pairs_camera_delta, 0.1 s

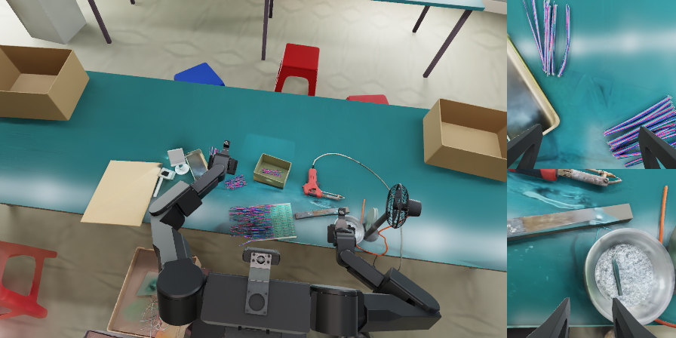R 350 250 1221, 15 -5 99, 99 2 -15, 35. L -143 -10 1382, -7 15 99, 98 21 4, 81. Camera 1269, 2 -52 -86

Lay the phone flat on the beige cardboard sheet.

R: position x=+0 y=+0 z=+0 grip=+1 | L: position x=-49 y=+3 z=+10 rotation rx=+3.4 ry=-4.8 rz=-14.4 grip=+13
